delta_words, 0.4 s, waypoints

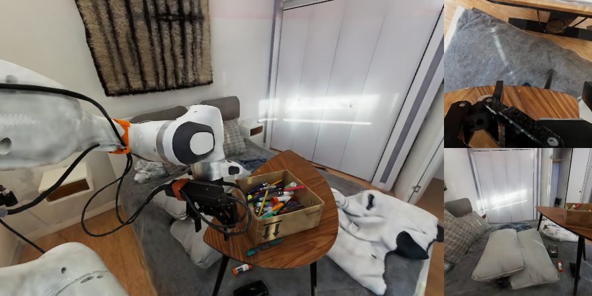R -37 435 327, 2 95 -32, -89 16 42, 82. Camera 519, -1 45 89, 100 2 0

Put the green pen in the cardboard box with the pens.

R right 18 up 5 near 5 tipaway 7 cw 9 tipright 4 close 14
